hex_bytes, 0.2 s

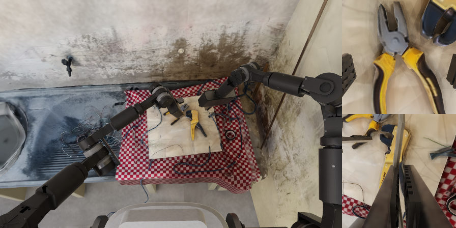R 151 1031 548, -28 96 7, 93 26 27, 5. L 17 1144 598, 35 93 14, 43 -3 -90, 79. Camera 1285, -2 89 45, 100 2 0

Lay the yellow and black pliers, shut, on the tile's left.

800800800800800800FF07E47FE845800800800013
